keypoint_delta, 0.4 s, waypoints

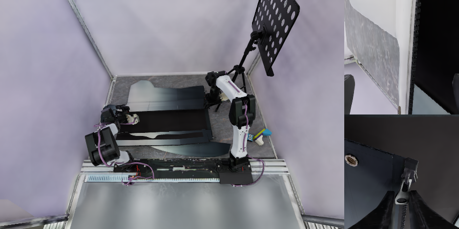R 196 842 537, 2 99 -12, 10 -12 -99, 12. L -345 862 530, 34 50 80, 7 83 -55, 77. Camera 944, -3 87 50, 100 3 0

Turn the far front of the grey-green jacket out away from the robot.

R500500500501499488499501512 L501498502499495504502502498
